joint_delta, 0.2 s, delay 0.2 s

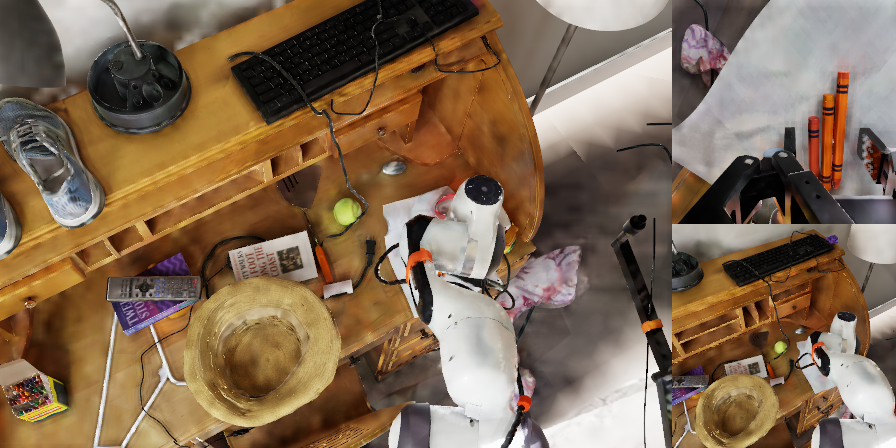R joints -53 64 3 -62 0 124 14, 481 -593 16, -1 3 -100, 91 41 0, 45. Camera 255 -60 1403, 30 -27 -91, -66 -75 0

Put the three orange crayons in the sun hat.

R502506498507496516498501
